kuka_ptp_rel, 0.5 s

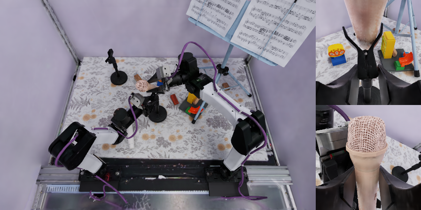R joints 33 98 86 -9 -64 -42, 303 65 322, -15 98 -15, 90 20 40, 35. L joints -36 85 22 69 7 -2, 318 50 201, 73 -67 13, -68 -73 2, 28. Camera -172 11 989, 50 1 -87, 1 -100 -1

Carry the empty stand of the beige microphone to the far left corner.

R: PTP_REL {A1 -0.65, A2 4.81, A3 20.28, A4 -11.33, A5 -1.15, A6 -1.17}
R: GRIP(0.0)
L: PTP_REL {A1 -0.01, A2 -3.72, A3 1.91, A4 -6.07, A5 0.14, A6 0.22}
L: GRIP(0.0)
